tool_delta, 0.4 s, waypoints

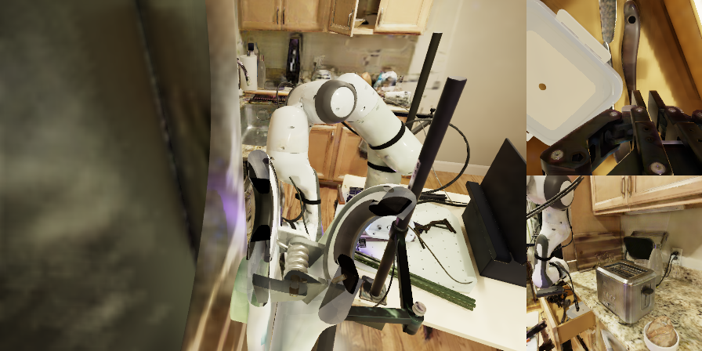R 36 850 427, -13 99 -2, 73 9 -67, 12. Camera 759, 0 57 82, 100 0 0

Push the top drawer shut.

R547537410503492502490
